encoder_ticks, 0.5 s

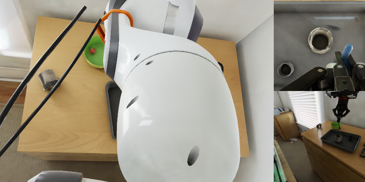R joints -13 28 -2 -99 -9 107 -23, 534 -184 173, -39 -8 -92, -20 98 0, 7. Camera 287 4 850, 32 -20 -93, 4 -97 23
1905,2361,2020,918,1943,3269,1781,7

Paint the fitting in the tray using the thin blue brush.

1882,2282,2072,732,2038,3609,1769,0
